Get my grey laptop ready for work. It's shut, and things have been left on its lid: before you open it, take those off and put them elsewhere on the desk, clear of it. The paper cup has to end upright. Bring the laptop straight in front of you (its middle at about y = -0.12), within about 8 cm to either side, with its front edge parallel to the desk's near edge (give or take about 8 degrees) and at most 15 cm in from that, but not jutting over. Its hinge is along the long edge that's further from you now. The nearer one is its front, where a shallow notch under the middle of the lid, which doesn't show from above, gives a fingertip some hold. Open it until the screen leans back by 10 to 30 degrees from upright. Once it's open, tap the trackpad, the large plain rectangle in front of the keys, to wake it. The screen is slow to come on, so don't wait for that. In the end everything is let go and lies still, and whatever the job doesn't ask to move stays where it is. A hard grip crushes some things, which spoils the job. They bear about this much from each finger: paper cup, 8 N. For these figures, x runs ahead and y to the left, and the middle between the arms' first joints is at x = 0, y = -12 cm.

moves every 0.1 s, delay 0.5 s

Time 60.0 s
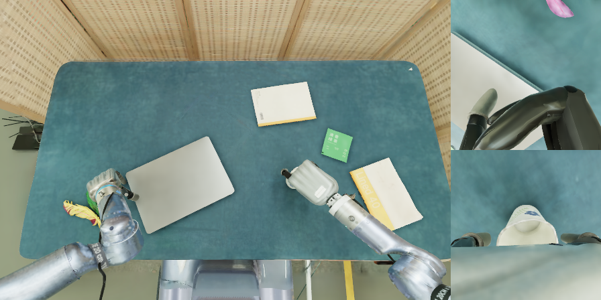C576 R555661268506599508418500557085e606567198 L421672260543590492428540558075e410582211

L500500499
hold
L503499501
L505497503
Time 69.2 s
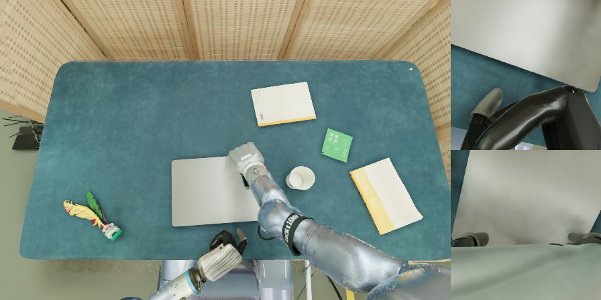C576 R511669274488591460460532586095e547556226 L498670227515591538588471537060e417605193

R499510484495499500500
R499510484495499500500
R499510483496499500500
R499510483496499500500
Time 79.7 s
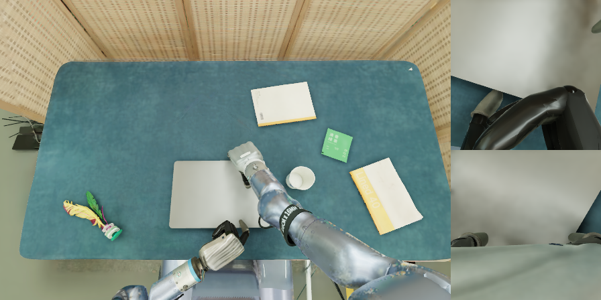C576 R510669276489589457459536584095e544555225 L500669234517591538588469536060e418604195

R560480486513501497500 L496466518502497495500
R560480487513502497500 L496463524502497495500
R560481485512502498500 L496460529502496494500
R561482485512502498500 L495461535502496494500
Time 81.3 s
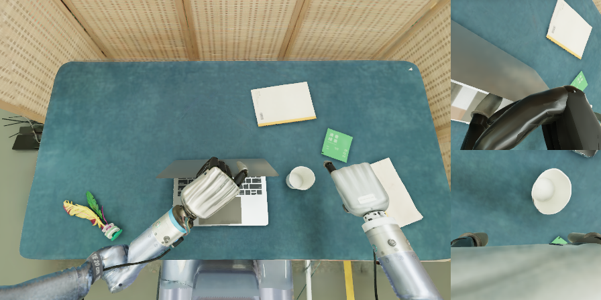C576 R570639261499600505466495594095e595542211 L498627271533585540575450544060e410581212

L501504530
L501505523
L502505519
L502503510
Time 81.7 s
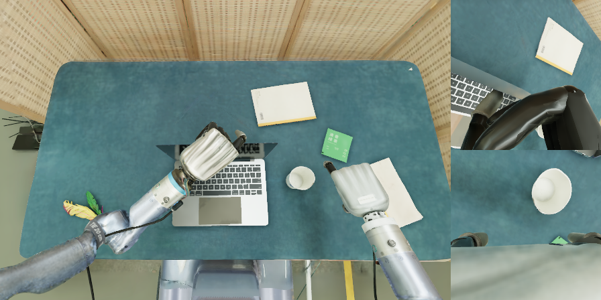C576 R570639261499600505466495594095e595542211 L497625289533585541575450544060e417578217

L502500502
hold
hold
hold
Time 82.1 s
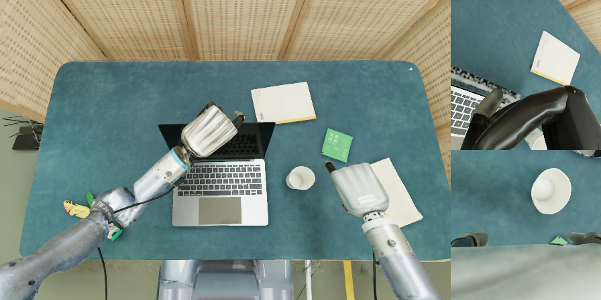C576 R570639262499600505466495594095e595542211 L497627301532585541575450544060e425580220

hold
L500499492499500500500
L500498483498500500500
L498500467495500501500
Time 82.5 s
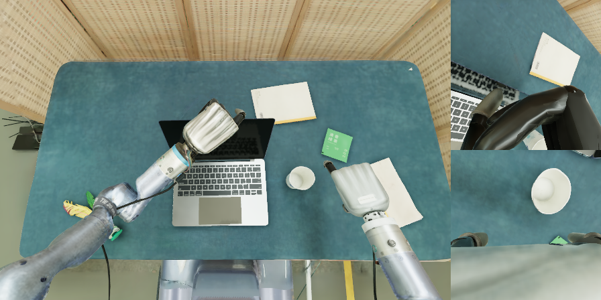C576 R570639262499600505466495594095e595542211 L497627302532585541575451544060e427581220

L497501454493499501500
L498515451491499501500
L498528454491499501500
L498539455491500502500
L500543455491500501500
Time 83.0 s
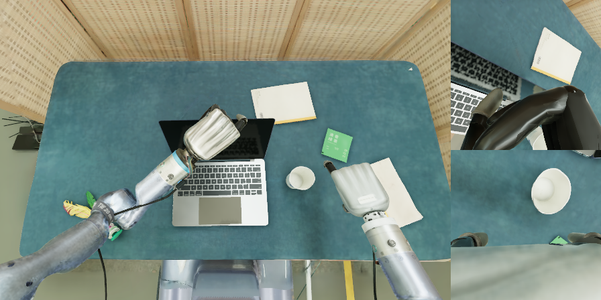C576 R570639262499600505466495594095e595542211 L498627296531586540576452544060e423579219

L500542457492500501500
L502541456492500501500
L502541458492500502500
L502541459492500501500
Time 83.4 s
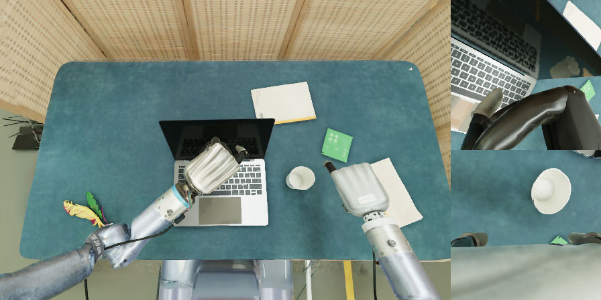C576 R570639262499600505466495594095e595542211 L498634277529590531577458549059e413579214

L501536472494500501500
L501532482495500501500
L501523492496499500500
L501517496
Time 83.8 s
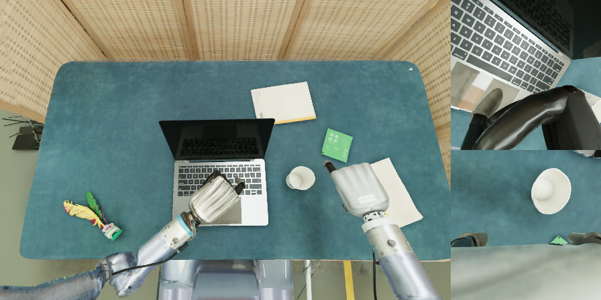C576 R570639262499600505466495594095e595542211 L498651259526594521578466553059e412588208

L500508499
L501502498
hold
hold
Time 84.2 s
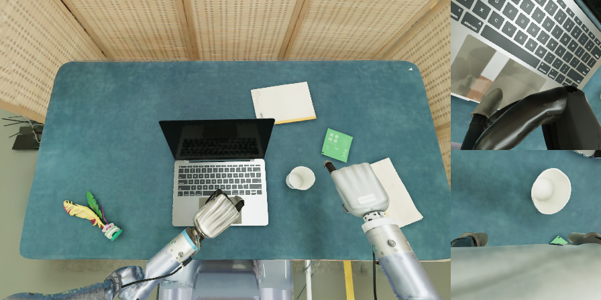C576 R570639262499600505466495594095e595542211 L498665249525596513578472556059e415596203

L500503500
L501506499
L501505499
L501505499
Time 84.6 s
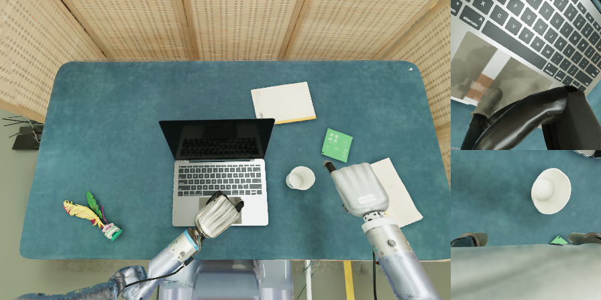C576 R570639262499600505466495594095e595542211 L498668248525596512578473557059e416598202

L500505500
L500506499
L501505499
L500505499
L500500500
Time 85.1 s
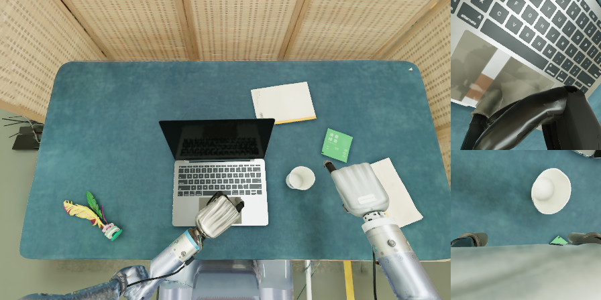C576 R570639262499600505466495594095e595542211 L498670248525596512578473557059e417599202

L500500500500500500500
hold
hold
L500491500
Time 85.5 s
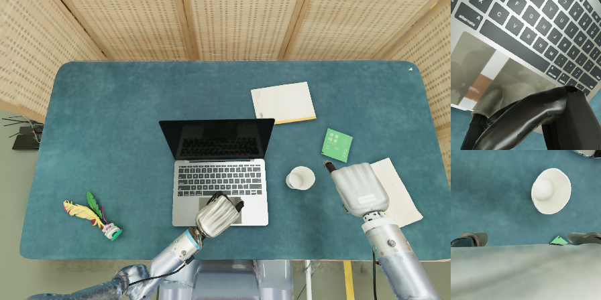C576 R570639262499600505466495594095e595542211 L498671248525596513577472557059e419600201

L500481500
L491468502500500500511
L482460502499500500511
L470458503500499500523
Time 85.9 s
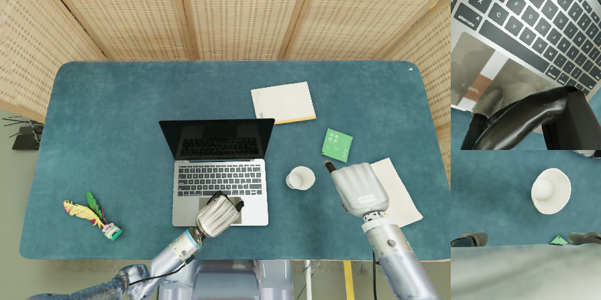C576 R570639262499600505466495594095e595542211 L498671249526596513577472557059e418600202

L462460502500499501523
L461464502500499501521
L464466502500500500514
L479481501501500501508
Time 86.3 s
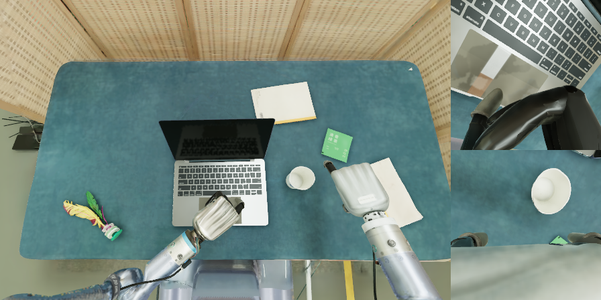C576 R570639262499600505466495594095e595542211 L497661248526596512578472556060e412593203

L493494501
hold
hold
hold
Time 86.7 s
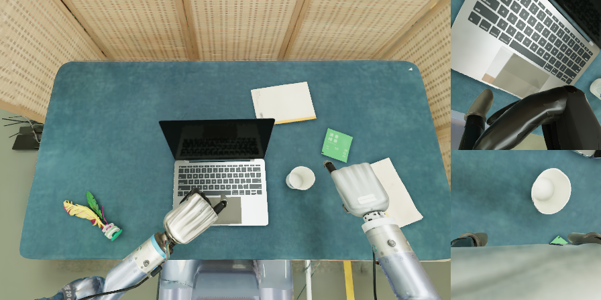C576 R570639262499600505466495594095e595542211 L483645248526596511577472557087e400578204

hold
hold
hold
hold
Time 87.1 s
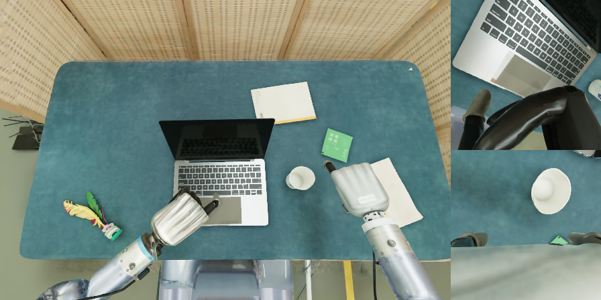C576 R570639262499600505466495594095e595542211 L480642249525596513578472556090e397573203

hold
hold
hold
hold
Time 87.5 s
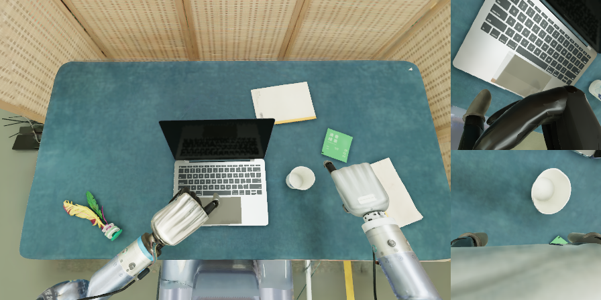C576 R570639262499600505466495594095e595542211 L480642249525596513578472557090e397573203

hold
hold
hold
hold
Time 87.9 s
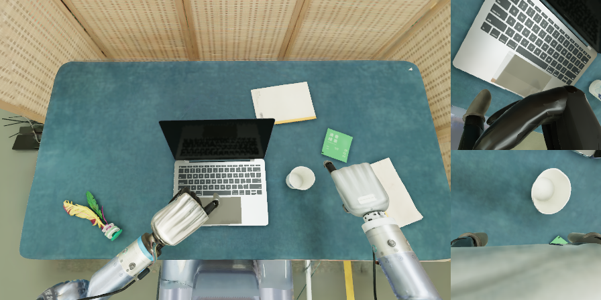C576 R570639262499600505466495594095e595542211 L480642249525596513578472557090e397573203

done
